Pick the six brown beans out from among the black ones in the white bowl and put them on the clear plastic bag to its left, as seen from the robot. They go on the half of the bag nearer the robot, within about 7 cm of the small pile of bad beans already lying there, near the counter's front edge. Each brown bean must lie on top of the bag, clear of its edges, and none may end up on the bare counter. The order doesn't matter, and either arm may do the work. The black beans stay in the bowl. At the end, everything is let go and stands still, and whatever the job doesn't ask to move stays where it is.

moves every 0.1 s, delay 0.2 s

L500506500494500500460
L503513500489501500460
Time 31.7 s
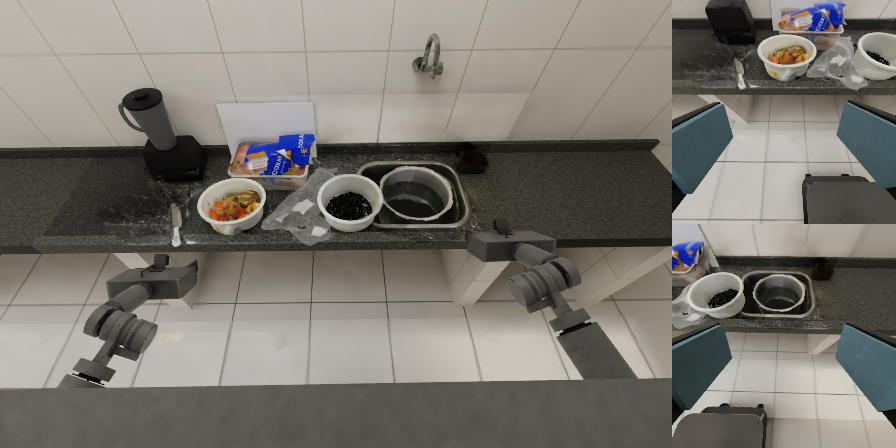C553 R593667372497567574600499504083e603628256 L395679353496568573600500504082e395631237 E500554

R501501499 L503512502489501500460
L503512502489500500463
L503512503488501499475
L504513501488501499490
L503511502489500500500
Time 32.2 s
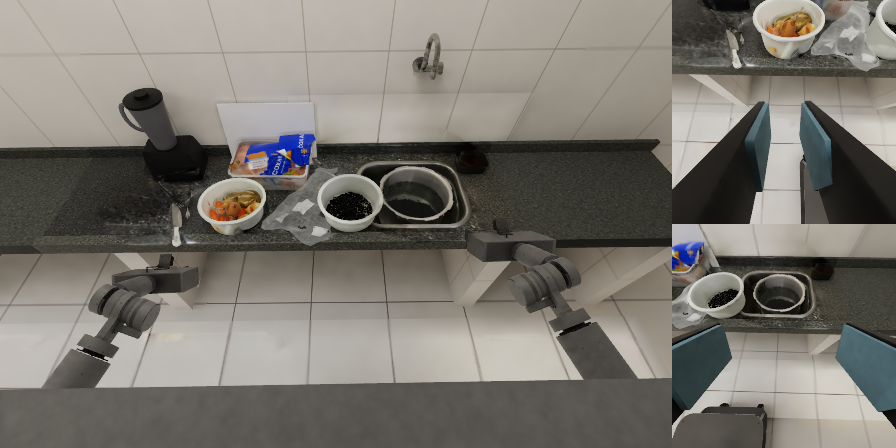C553 R593667372497567574600499504083e603628256 L395686352497581558600500505018e392630247 E500554

L503512502488501500500
L503511503488501500500
L504512501488501500500
L504512502489501499500
L503512502489501499500
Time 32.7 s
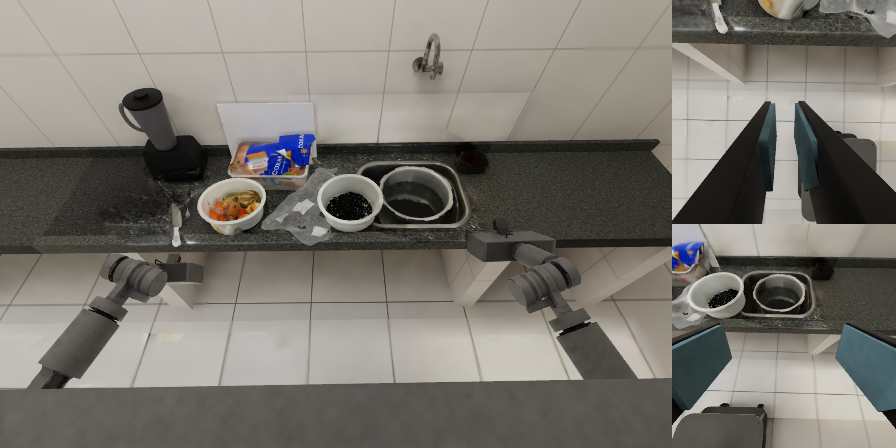C553 R593667372497567574600499504083e603628256 L395693352498593537600501505013e391626262 E500554

L503511502488501500500
L503511502488500500500
L503511503488500500500
L503510502489501500500
L503508503490501499500
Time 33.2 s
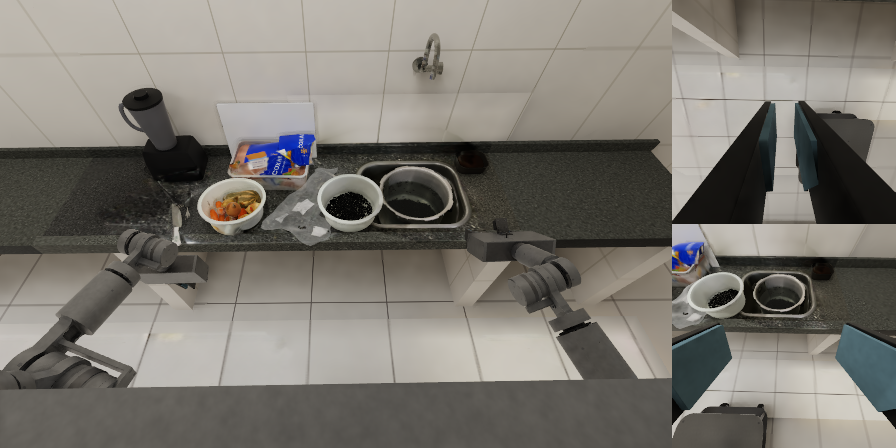C553 R593667372497567574600499504083e603628256 L395701351499599514600501505013e393618278 E500554

L503508502491501500500
L503505503492501500500
L503504502493501500500
Re502514502 L502506502496501500500e507482526
Re502514503 L502505502497500500500e504488520
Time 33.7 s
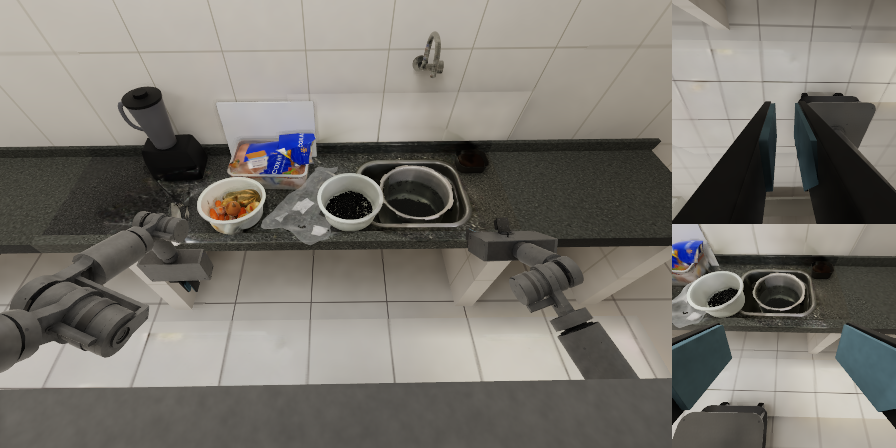C553 R593666371498568573600499504083e603629256 L396705351500600496600500504013e398603297 E500554

R500496499 L503502502494500500500e495503513
R500496500 L498506502494502501500
R500496500 L501507502494501500500
R500495499 L501507502494501500500
R500493499 L501505503495501500500
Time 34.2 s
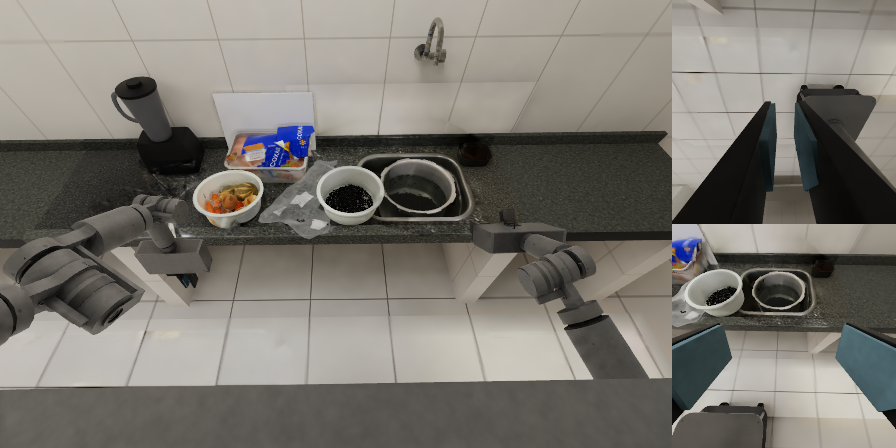C554 R595663366498568574600499503083e605633253 L399703348501599488600500503013e400597302 E500554

R500492499 L501505503495501500500
R500491499 L501505503496500500500
R500491499 L501505503496500500500
R500491499 L502505502496501500500
R500491498 L501504502496501500500
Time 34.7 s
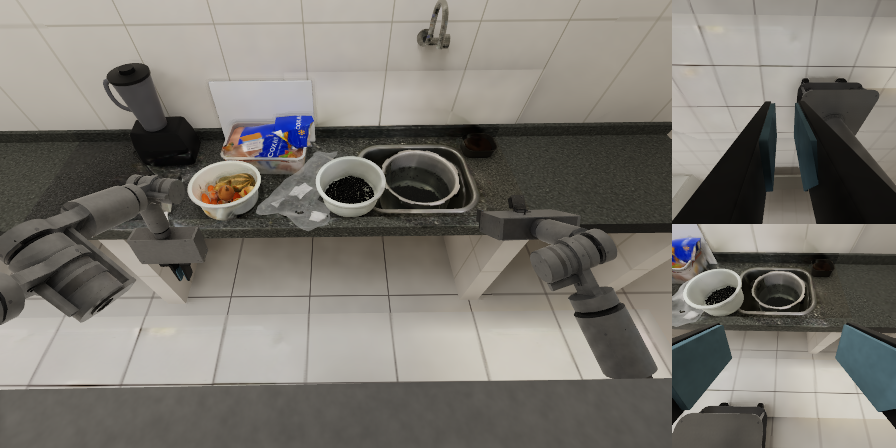C553 R598653370499568574600499503083e608634261 L401695351500598481600500502013e402593309 E500554

R499490499 L501503502497501499500
R499490499 L501504502497501499500
R500491498 L502504502
R500490499 L502503502498500500500
R500489499e500516526 L501502501497500500500e501515505
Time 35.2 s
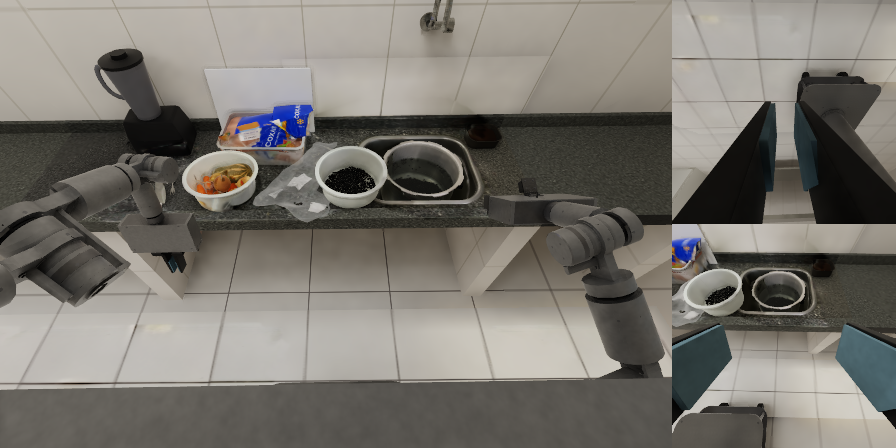C554 R596639369498568574600499503083e607630267 L400682349501597475600500502013e400586310 E500554

R500492499e500519527 L501504502497501500500e500518505
R500493499e501517526 L503504501497501500500
R500493499e500516527 L501504501497500500500
R500492499e500514529 L501503502497500500500
R500491499e500508522 L502502502
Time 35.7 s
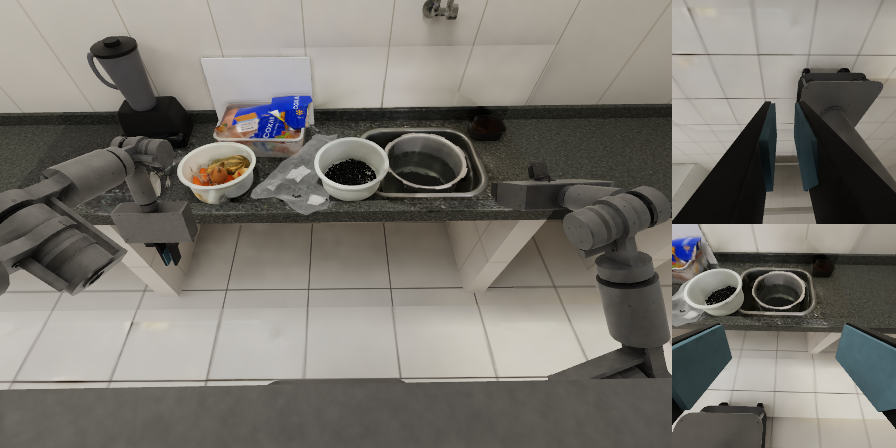C554 R597628368498568574600499504083e608626273 L401673347501596471600500503013e401581309 E500554

R500491499e500502515 L502502502
R500490499 L501501501
R500489498
R500491499
R500494500
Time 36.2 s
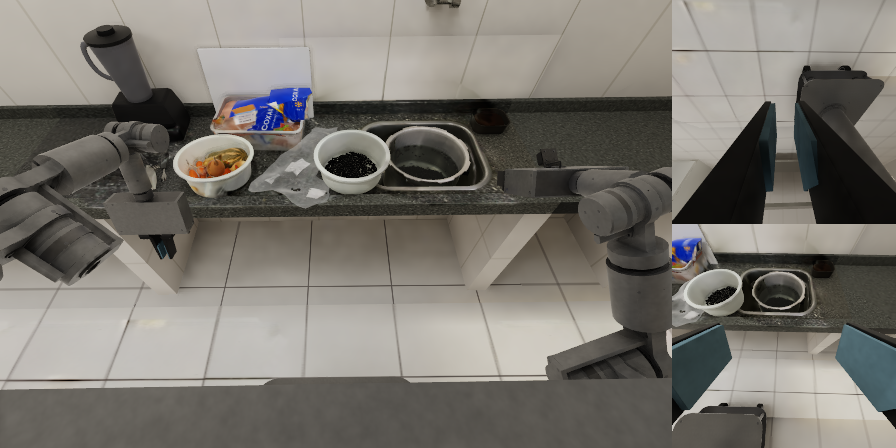C553 R596617371497568574600499505083e608619281 L400663350501595469600500503013e401574312 E500554

R500497500
hold
hold
L501501500e499502500
L505503497499500498500e498505498
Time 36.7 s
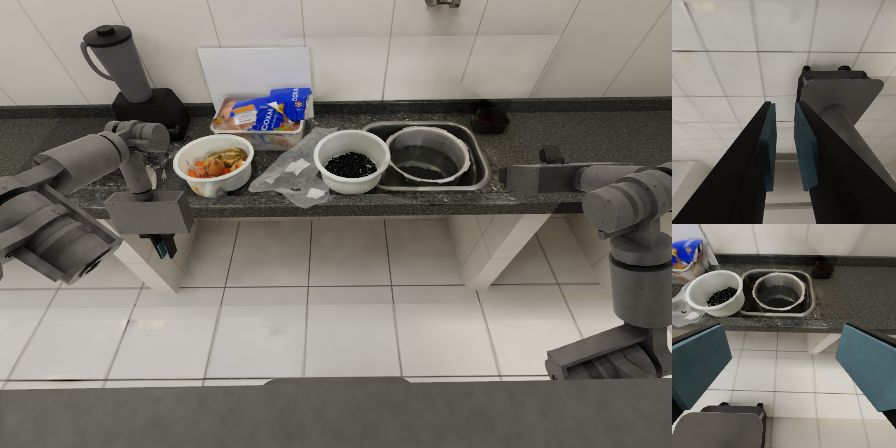C553 R596615371497568574600499505083e607618283 L400663350501595469600500503013e401574312 E500554

L510504494498501497500e497510497
L514506491497501496500e495516495
L516507488497500495500e493520492
L515507486498499494500e492524489
R500498500 L514504485498498494500e491525487
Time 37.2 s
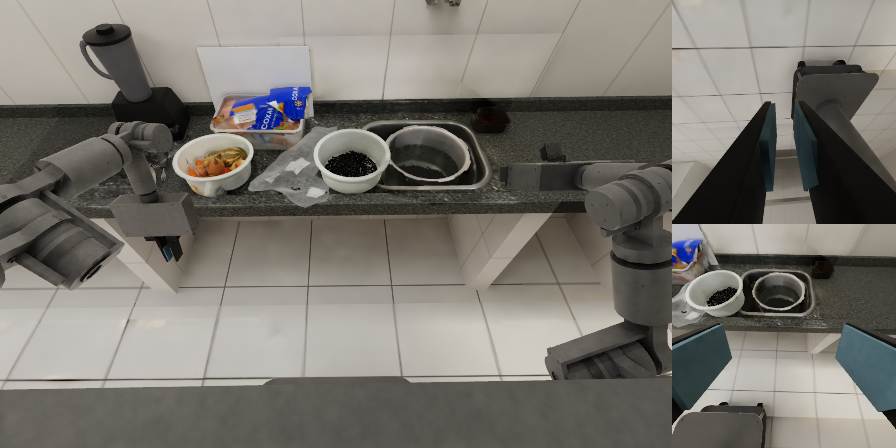C553 R596614371497567574600499505083e607617284 L405663347505594466600495502013e399577311 E500554

L510502486498497495500e491527486
L506501485498495495500e490530484
L500500484499493495500e489533481
L492499483500492497500e488534478
L485499481500490499500e488533476
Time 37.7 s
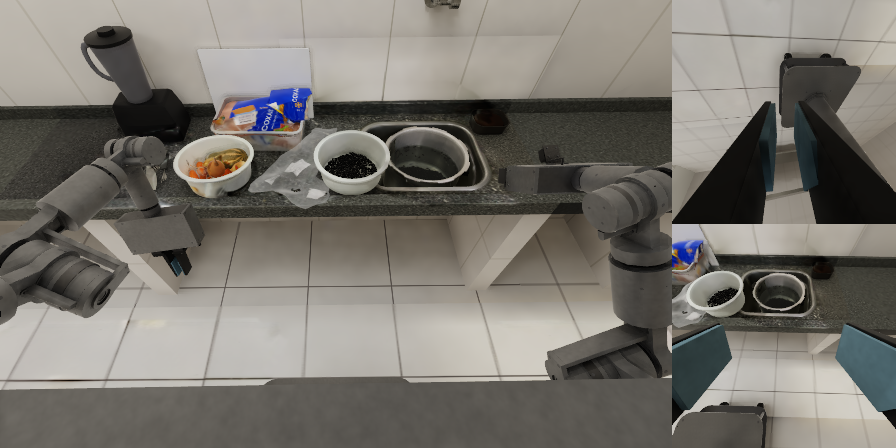C553 R594617371498568574600499504083e605619283 L408667341517592464599485508013e393594305 E500554

L479498478500488500500e489532474
L473497476500486501500e490530473
L468497473500485502500e491528472
L466496470501484504500e492526472
L464495467500484505500e492524471
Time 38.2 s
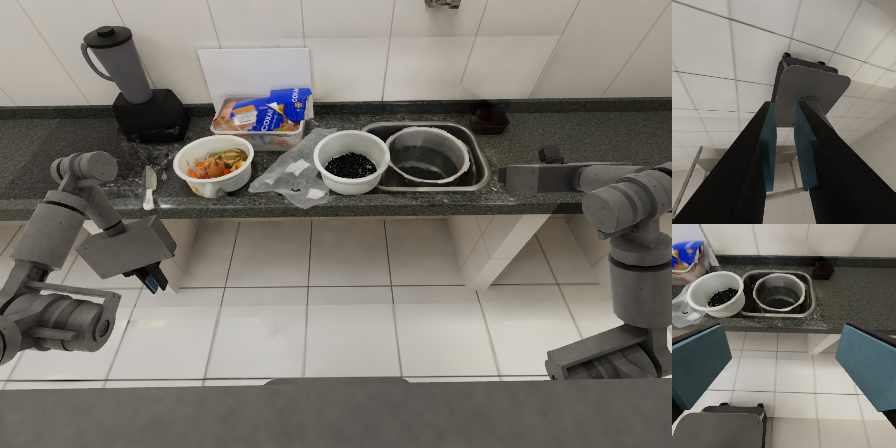C553 R594617371498567574600499504083e605619283 L397665329525592468594485530013e388609291 E500554

L466495466499484505500e492520474
L468495466500484506500e494518475
L471495467500486506500e495516477
L476495470499487505500e495512481
L482496475499489505500e496510485
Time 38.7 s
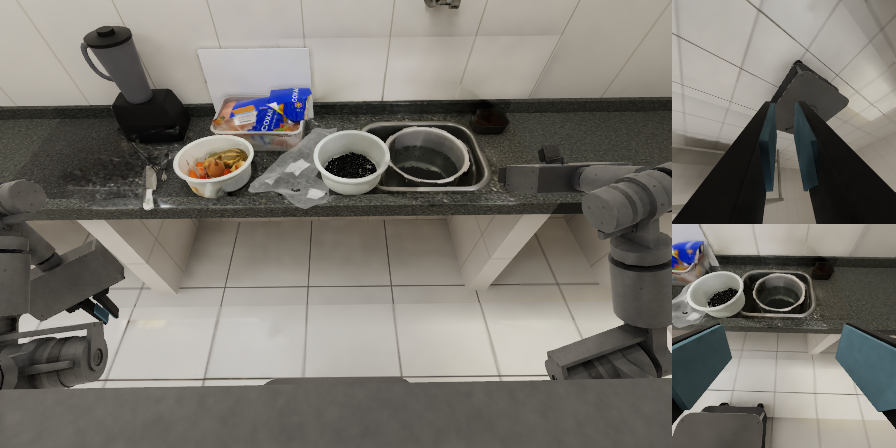C553 R594617371498567574600499504083e605619283 L379662311524594476582494557013e384619277 E500554

L487496481499493504500e497508489
L493497489500496502500e498505495
L497499496e499504499
hold
hold
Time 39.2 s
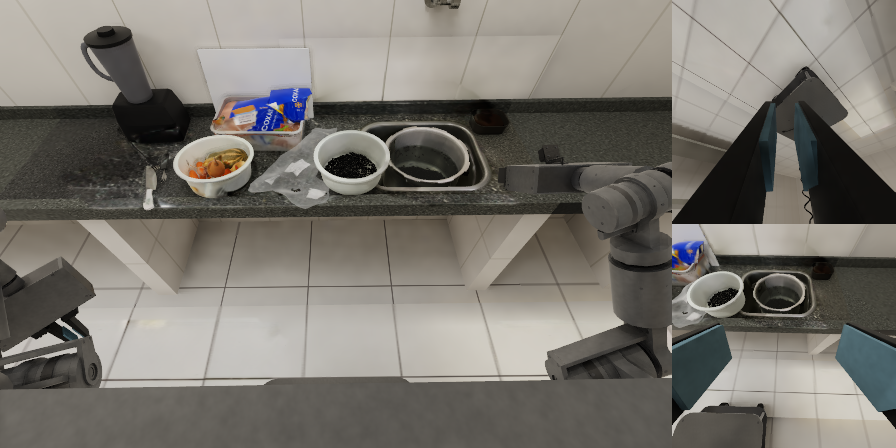C553 R594617371498567574600499504083e605619283 L372660301521595478573500569013e383623270 E500554

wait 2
B505499495
B510497490
B514496486
B517494482
B517494480
B517494480
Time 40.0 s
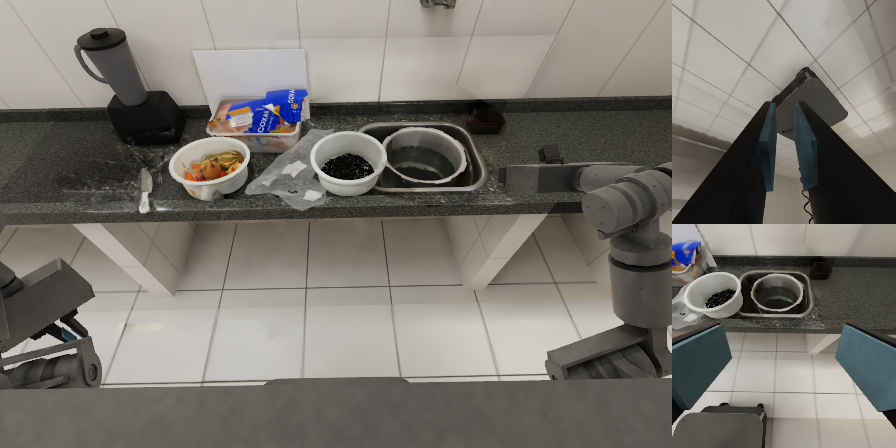C553 R594617372498567574600499504083e605619283 L372660302521595478573500568013e384623271 E500554

B517494480
B518494480
B518493480
B518493480
B518493480
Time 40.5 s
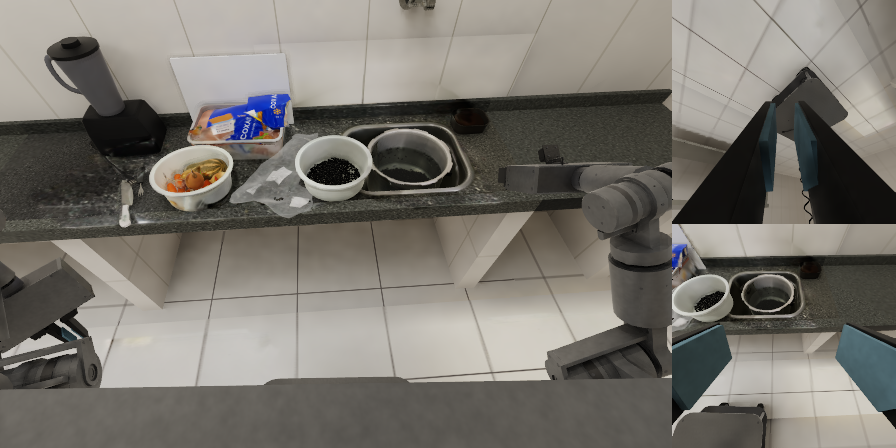C554 R594617367498567574600499503083e605620278 L371661299521595478573500568013e383623267 E500554

B517494480
B517494480
B517494479
B518494480
B518494480
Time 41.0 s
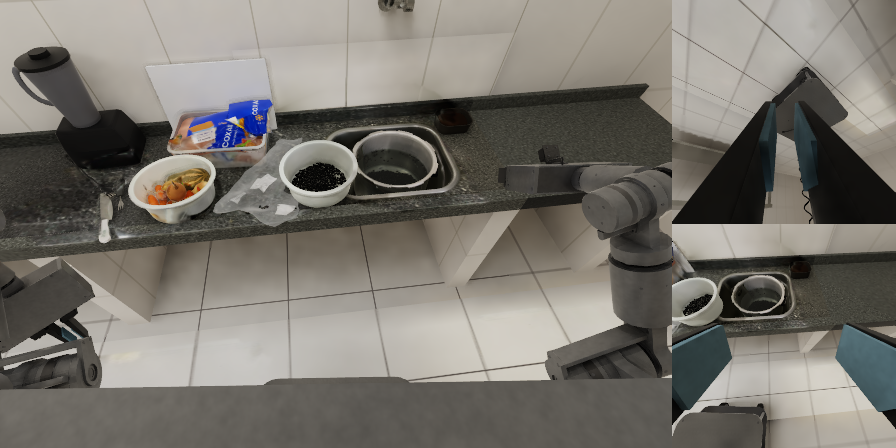C554 R598619367498567574600499503083e609622279 L375663300521595478573500568013e387625268 E500554

B518494480
B518494480
B517493479
B517493479
B517493479
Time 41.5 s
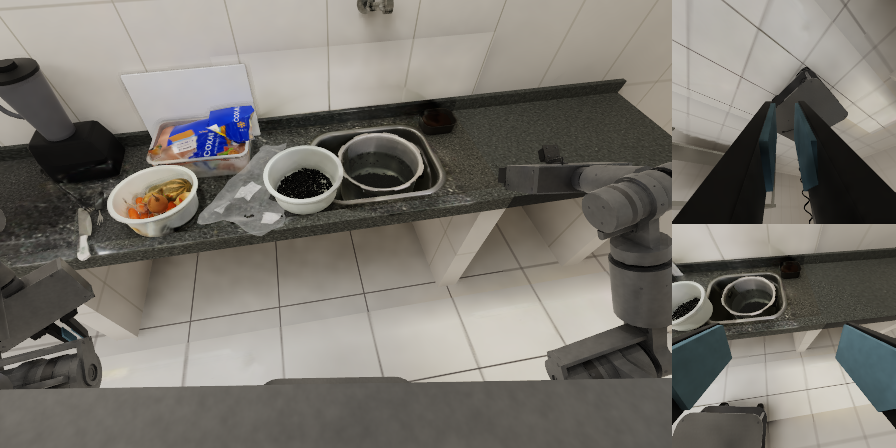C554 R595621371498567574600499503083e606624283 L372665303521595478573500568013e384627272 E500554

B518494480
B518494480
B518494480
B518494480
B518494480
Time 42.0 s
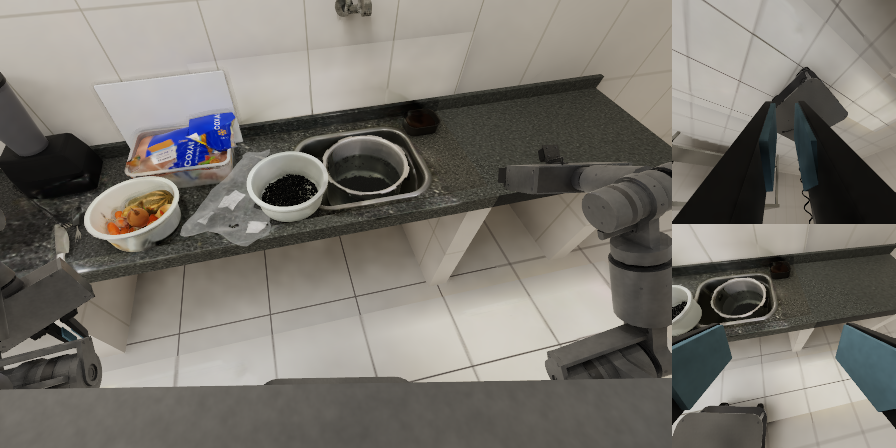C554 R594618365498567574600499503083e604621277 L371662297521595478573500568013e382624265 E500554

B518494480
B518494480
B517494480
B517494479
B517494479
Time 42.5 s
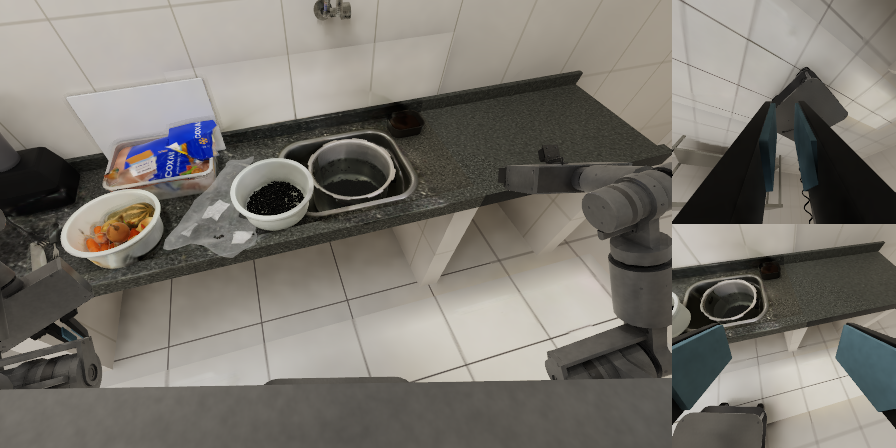C554 R594617366498567574600499504083e605620278 L371661297521595478573500568013e383624266 E500554

B518494480
B518494480
B518494480
B518494480
B518494480
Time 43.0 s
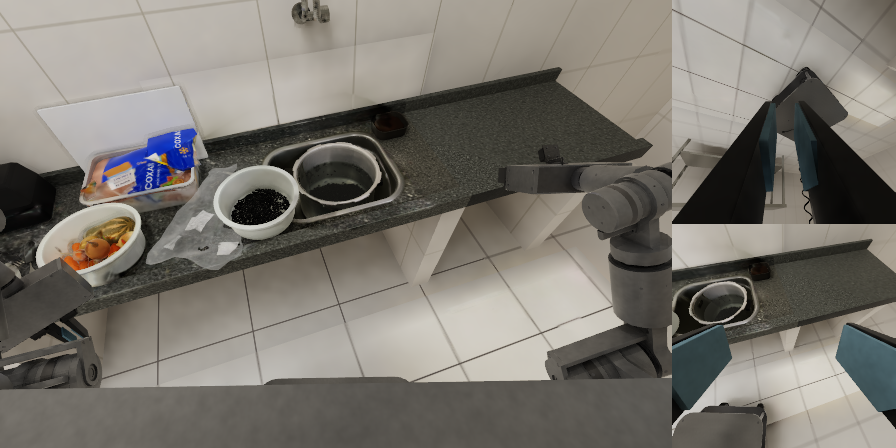C554 R594618367499567574600499503083e604621279 L370662300521595478574500568013e382625269 E500554

B518494480
B518494479
B517494480
B517494480
B517494480
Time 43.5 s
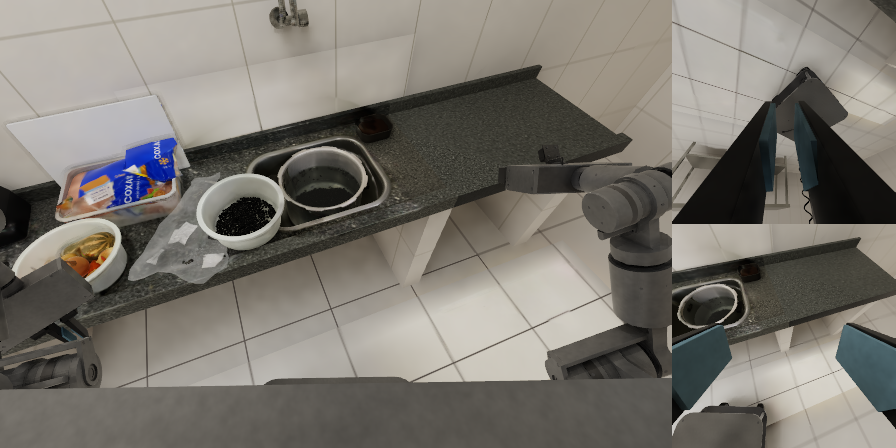C554 R598620369498567574600499504083e609622281 L375663299521595478573500568013e387626268 E500554

B518494480
B518494479
B518494479
B518494480
B518494480
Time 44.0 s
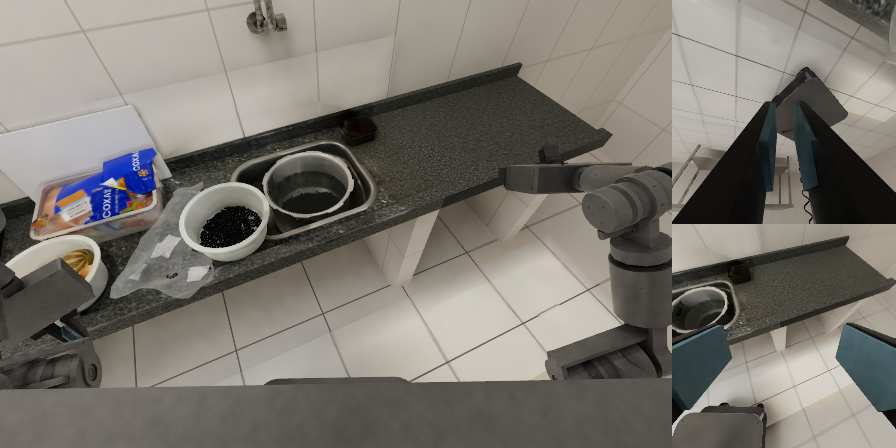C554 R595618367498567574600499503083e606621278 L372662298521595478573500568013e384624267 E500554

B518494480
B518494480
B518494479
B518494479
B518494480
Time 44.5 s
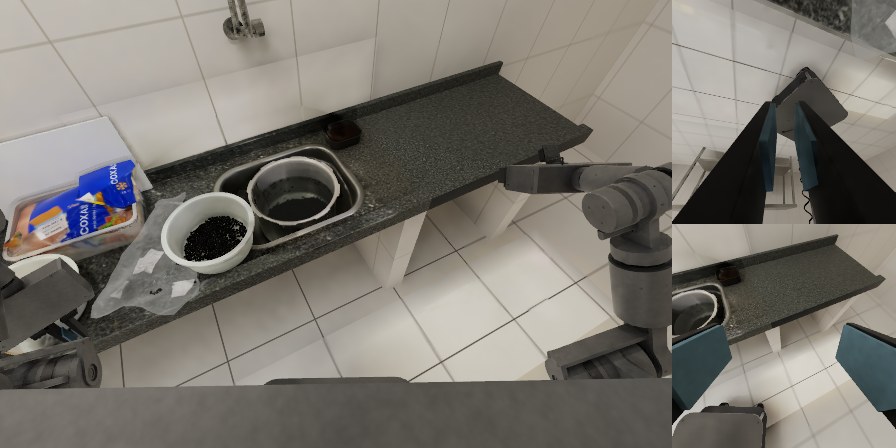C554 R592617365499567574600499503083e602620276 L369661298521595478574500567013e380623267 E500554

B518494480
B517494480
B517494480
B517494480
B518494479
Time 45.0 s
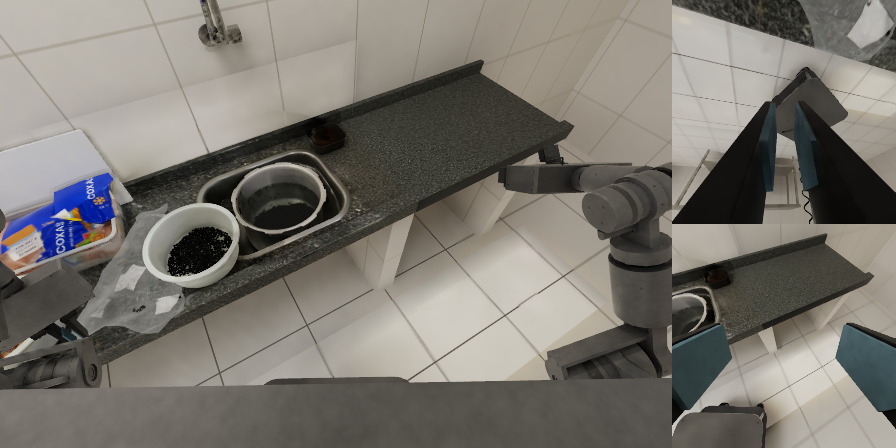C554 R595617368498567574600499504083e606620279 L373661298521595478573500568013e384623267 E500554

B518494479
B518494480
B518494480
B518494480
B518494480
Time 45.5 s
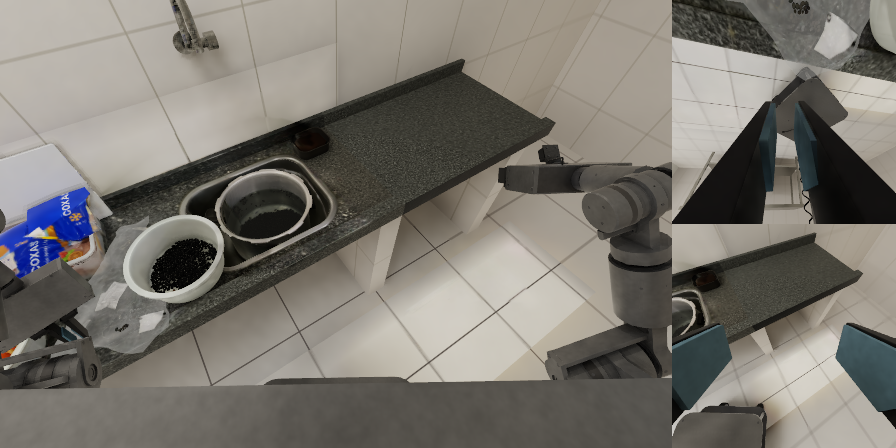C554 R597618369498567574600499504083e608621281 L375662299521595478573500569013e386624268 E500554

B518494480
B518494479
B518494479
B518494480
B518495480
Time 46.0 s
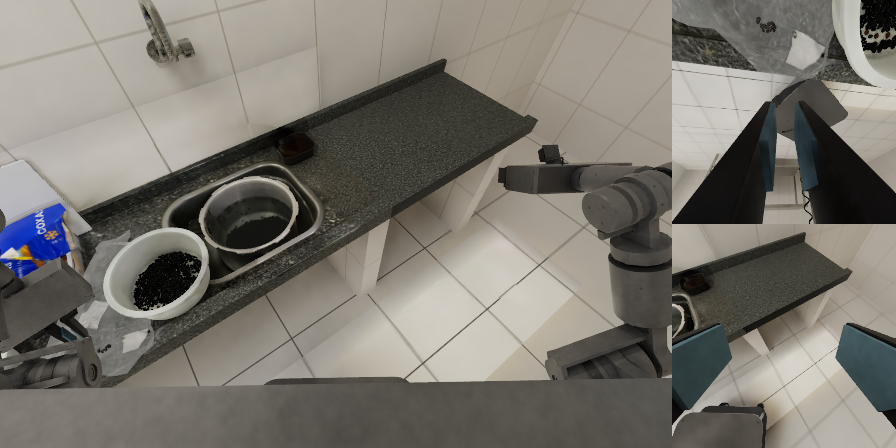C554 R595619366498567574600499504083e606622277 L372663296521595478573500568013e384625265 E500554

B517495480
B517495480
B517494479
B518494479
B518494480
